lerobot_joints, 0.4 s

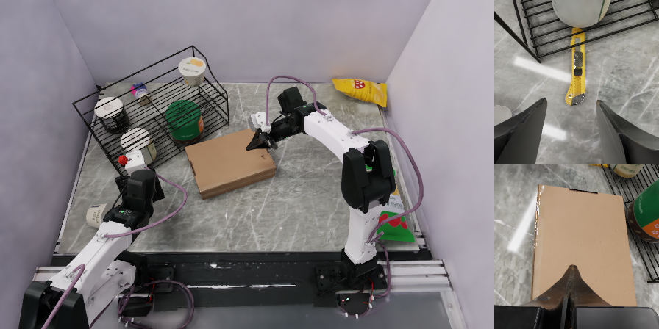R joints 22 114 91 -45 -65 -80, 356 -14 161, -19 90 -39, 92 30 25, 0. L joints -16 49 20 -10 -29 -21, 259 307 91, 79 29 -54, 34 -94 -1, 56. Camera -181 21 963, 51 -3 -86, -2 -100 2
{"right_j1.pos": 21.7, "right_j2.pos": 113.7, "right_j3.pos": 91.1, "right_j4.pos": -44.9, "right_j5.pos": -65.2, "right_j6.pos": -80.0, "right_grip.pos": 0, "left_j1.pos": -15.8, "left_j2.pos": 49.2, "left_j3.pos": 20.2, "left_j4.pos": -9.6, "left_j5.pos": -29.3, "left_j6.pos": -20.7, "left_grip.pos": 65}

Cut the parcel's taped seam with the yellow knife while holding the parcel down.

{"right_j1.pos": 21.6, "right_j2.pos": 113.8, "right_j3.pos": 91.1, "right_j4.pos": -44.9, "right_j5.pos": -64.9, "right_j6.pos": -79.9, "right_grip.pos": 0, "left_j1.pos": -14.3, "left_j2.pos": 58.3, "left_j3.pos": 14.0, "left_j4.pos": 19.2, "left_j5.pos": -29.5, "left_j6.pos": -15.6, "left_grip.pos": 55}
